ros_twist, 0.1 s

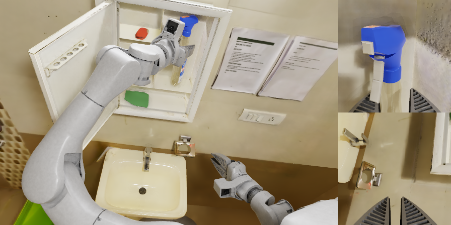R 360 -126 441, 87 0 -50, 50 0 87, 17. L 644 -25 789, 66 -67 -34, -71 -70 0, 47. Camera -5 332 1257, 58 -32 -75, -31 -94 16

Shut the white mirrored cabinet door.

right_twist: {linear: {x: 0.000, y: 0.000, z: 0.000}, angular: {x: 0.00, y: 0.00, z: 0.00}}
right_gripper: {position: 0.018}
left_twist: {linear: {x: -0.002, y: -0.004, z: -0.003}, angular: {x: -0.01, y: 0.01, z: -0.03}}
left_gripper: {position: 0.051}
